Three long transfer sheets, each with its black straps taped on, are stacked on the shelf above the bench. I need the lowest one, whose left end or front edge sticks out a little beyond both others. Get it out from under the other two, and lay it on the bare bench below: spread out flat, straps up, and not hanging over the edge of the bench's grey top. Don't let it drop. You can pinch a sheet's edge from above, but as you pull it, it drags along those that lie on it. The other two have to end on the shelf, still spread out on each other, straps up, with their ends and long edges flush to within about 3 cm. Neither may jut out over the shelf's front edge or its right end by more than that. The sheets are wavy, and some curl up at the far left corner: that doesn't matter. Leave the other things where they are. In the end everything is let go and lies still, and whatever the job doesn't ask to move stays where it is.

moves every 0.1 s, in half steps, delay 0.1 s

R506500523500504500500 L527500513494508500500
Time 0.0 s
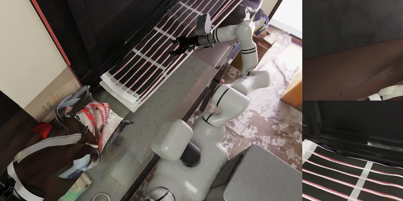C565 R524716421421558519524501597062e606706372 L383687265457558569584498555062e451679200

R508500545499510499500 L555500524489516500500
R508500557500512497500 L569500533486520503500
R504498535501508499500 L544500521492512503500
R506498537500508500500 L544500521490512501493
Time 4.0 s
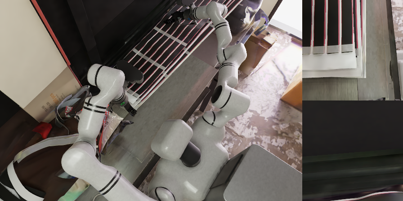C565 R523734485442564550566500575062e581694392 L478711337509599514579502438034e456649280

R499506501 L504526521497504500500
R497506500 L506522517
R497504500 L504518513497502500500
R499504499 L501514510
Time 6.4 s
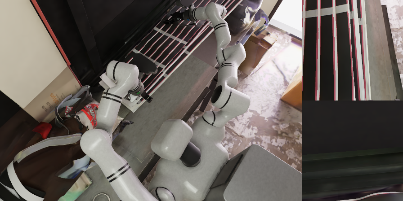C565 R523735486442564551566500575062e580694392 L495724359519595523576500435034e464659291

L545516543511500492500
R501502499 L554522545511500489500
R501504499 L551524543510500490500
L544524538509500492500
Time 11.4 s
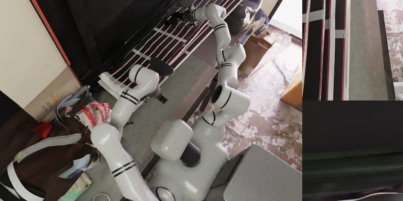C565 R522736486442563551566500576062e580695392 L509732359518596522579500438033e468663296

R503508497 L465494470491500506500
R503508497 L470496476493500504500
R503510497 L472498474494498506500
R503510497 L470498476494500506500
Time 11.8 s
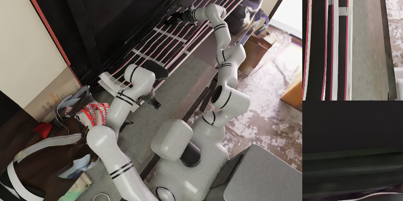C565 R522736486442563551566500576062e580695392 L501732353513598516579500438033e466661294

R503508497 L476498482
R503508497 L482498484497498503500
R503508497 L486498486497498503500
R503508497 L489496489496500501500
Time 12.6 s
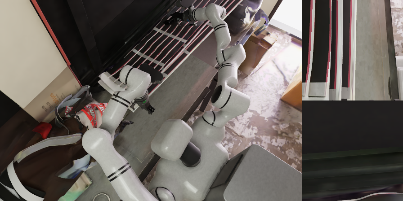C565 R522736486442563551566500576062e580695392 L495732347509599512579500439033e464660292

R503508497 L496498496
R503508497
R503508497
R503508497
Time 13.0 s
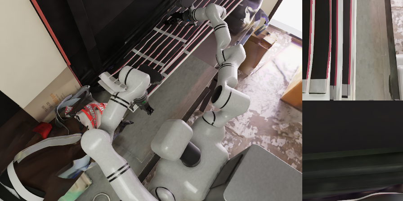C565 R522736486442563551566500576062e580695392 L494732346509599511579500438033e463660291

R503508497
R503508497
R503508497
R503508497
R503510497
R503510497
R503508497
R503508497
R503508497
R503510497 L496502507511500511495
R503510497 L489504514521498524495
R503508497 L486508517525500528493
R503508497 L483510520527502527495
R503508497 L484514521521504521493
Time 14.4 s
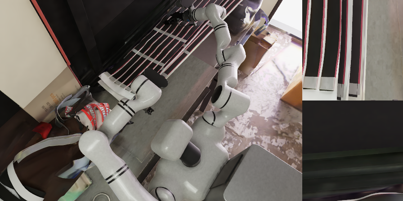C565 R522736486442563551566500576062e580695392 L491733349493597525579521442027e462658290

R503508497 L483516520517502517495
R503508497 L483516517511500511500
R503510497 L491518511506502506500
R503508497 L491516511
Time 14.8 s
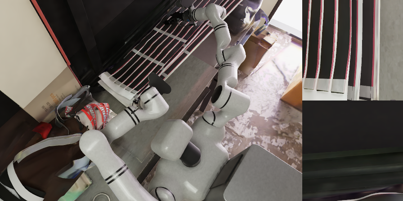C565 R522736486442563551566500576062e580695392 L488736353483592535575535445021e461659289

R503508497 L494512506501500501500
R503508497 L496512504
R503508497 L500514503
R503508497 L500516503
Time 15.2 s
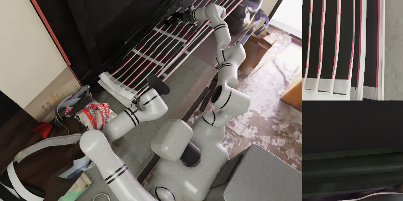C565 R522736486442563551566500576062e580695392 L486738354482591536575537445021e461660289

R503510497 L500516503
R503510497 L500510503
R503510497 L501506501
R503510497 L500504500
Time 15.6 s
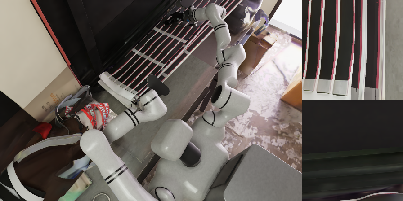C565 R522736486442563551566500575062e580695392 L486740354482591536575537445020e460661290

R503510497 L500504500
R503510497 L501504501
R503510497 L501504501
R503508497 L500504500
R503510497 L500504500
R503510497 L501504501
R503510497 L501504501
R503510497 L500504500
R503510497 L500504500
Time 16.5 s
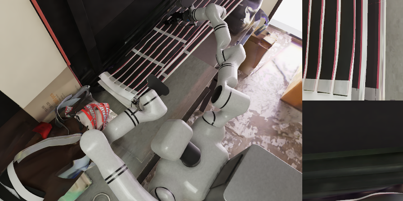C565 R522736486442563551566500575062e580695392 L486740354482591536575537445020e460661290

R503510497 L500504500
R503510497 L500504500
R503510497 L501504501
R503510497 L501504501
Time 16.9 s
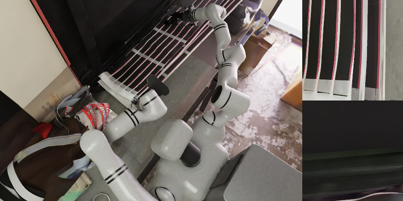C565 R522736486442563551566500575062e580695392 L486740354482591536575537445020e460661290

R503510497 L500504500500502500480
R503510497 L501504499500502500480
R503510497 L506506497499500499490
R503510497 L504506496499500499491
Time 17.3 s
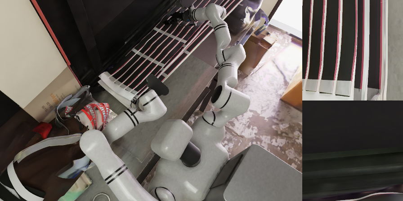C565 R522736486442563551566500575062e580695392 L485740355481591537575538445010e460662290

R503510497 L504504496499500499491
R503510497 L504504496499500499491
R503510497 L504504496
R503510497 L504504496
R503510497 L504504496
R503510497 L504504496
R503510497 L504504496
R503510497 L504504496
R503510497 L504504496
R503510497 L504504496
R503510497 L504504496
R503510497 L504504496
R503510497 L504504496
R503510497 L504504496
R503510497 L504504496
R503510497 L523500483490500490491
R503510497 L540498472483502480491
R503512497 L550496462479502476491
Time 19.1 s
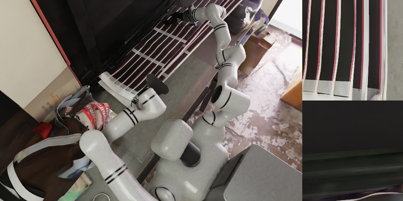C565 R522736486441563551566500576062e580695392 L488739354486593534576532444009e460662290

R503512497 L543496461480500477492
R503512497 L541500456479498479492
R503514497 L541498462480498477492
R504512499 L544500462480500477492
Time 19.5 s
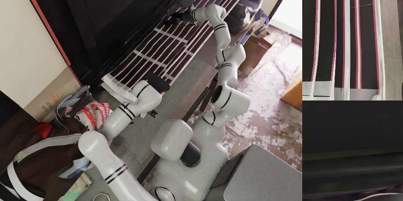C565 R522736486441563551565500576062e580695392 L498739347502598521580511441009e460662290

R504512499 L545502461482500476492
R503512497 L544500462485498476492
R503512497 L538500465486498480492
R503512497 L530500470490498484492
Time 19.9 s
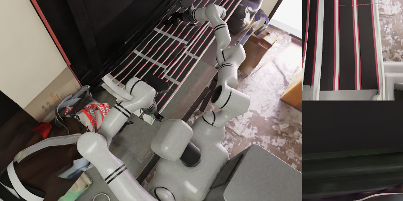C565 R522736486441563551565500576062e580695392 L507739339519598509581490442009e459665290

R504512496 L524500476493500487492
R504512496 L517500480494500489492
R503512497 L516500484494500491492
R503512497 L513500484496500493492
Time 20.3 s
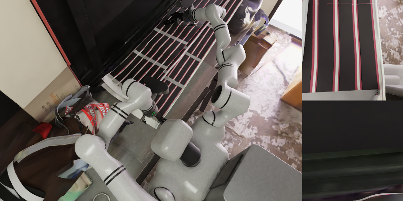C565 R522736486441563551566500576062e580696392 L511739335527596505581480445009e458668289

R503512497 L511498486497500494492
R504512496 L510500487497500494492
R504512496 L510498490497500494492
R503512497 L511498489497500494492
